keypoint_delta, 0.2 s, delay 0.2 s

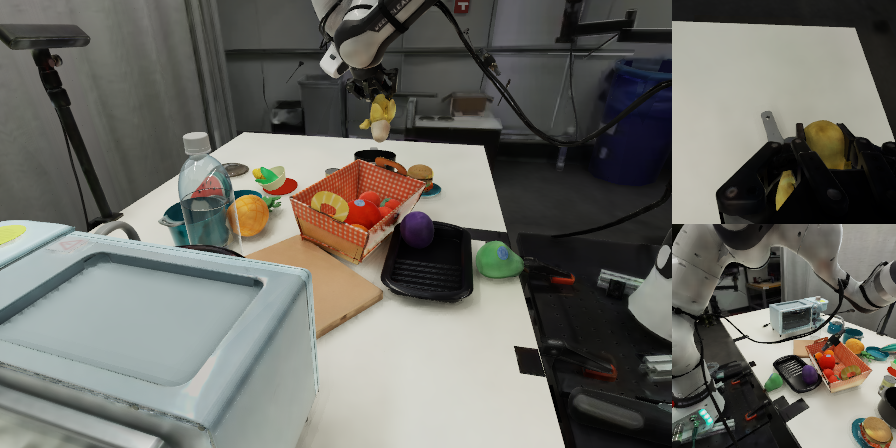R 118 224 1043, 41 78 48, 89 -23 -39, 38. Camera 439, -1 49 87, 100 1 0

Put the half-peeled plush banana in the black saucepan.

R501550497534489487467507516
